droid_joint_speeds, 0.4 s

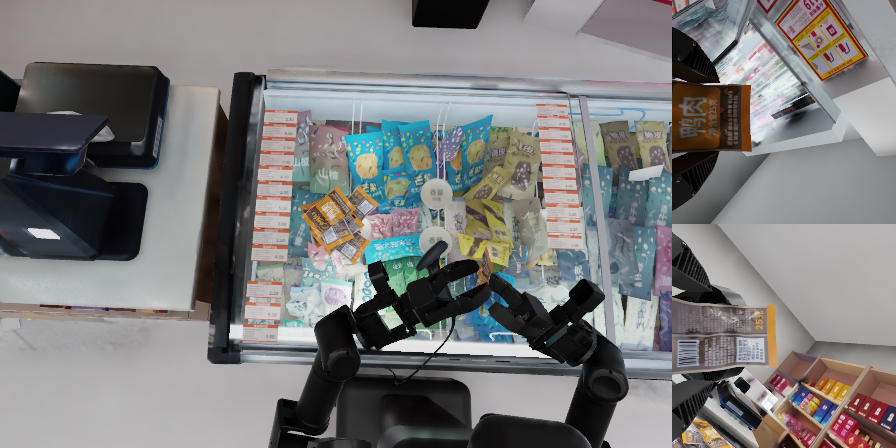R joints 12 -5 -13 -138 -78 62 31, 331 -32 230, 35 87 35, 71 0 -70, 82. L joints 7 18 -6 -138 83 40 -12, 355 -23 252, 41 -85 34, -70 -5 71, 65. Camera 237 247 1078, 24 1 -97, 4 -100 0

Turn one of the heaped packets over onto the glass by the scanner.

[0.01, -0.10, 0.05, 0.02, -0.06, -0.11, -0.04, 0.40, 0.00, 0.00, 0.00, 0.00, 0.00, -0.01, 0.00, 0.42]
